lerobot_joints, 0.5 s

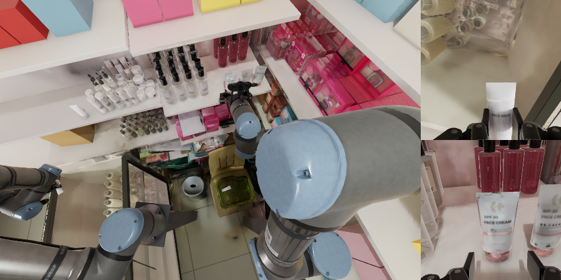R joints 105 -63 126 -216 -94 2, 599 -23 66, 88 17 -44, 18 -98 -1, 61. L joints 163 -42 106 -167 -101 211, 115 947 -235, 26 16 -95, -63 77 -4, 28. Camera 76 2 650, 41 9 -91, 9 -99 -6
{"right_j1.pos": 105.4, "right_j2.pos": -63.5, "right_j3.pos": 126.4, "right_j4.pos": -216.3, "right_j5.pos": -94.0, "right_j6.pos": 2.4, "right_grip.pos": 70, "left_j1.pos": 162.6, "left_j2.pos": -42.5, "left_j3.pos": 105.9, "left_j4.pos": -167.0, "left_j5.pos": -101.2, "left_j6.pos": 211.5, "left_grip.pos": 32}

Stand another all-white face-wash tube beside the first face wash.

{"right_j1.pos": 109.0, "right_j2.pos": -54.0, "right_j3.pos": 136.8, "right_j4.pos": -221.5, "right_j5.pos": -98.2, "right_j6.pos": 17.9, "right_grip.pos": 56, "left_j1.pos": 159.5, "left_j2.pos": -54.3, "left_j3.pos": 116.8, "left_j4.pos": -172.8, "left_j5.pos": -111.6, "left_j6.pos": 164.9, "left_grip.pos": 0}
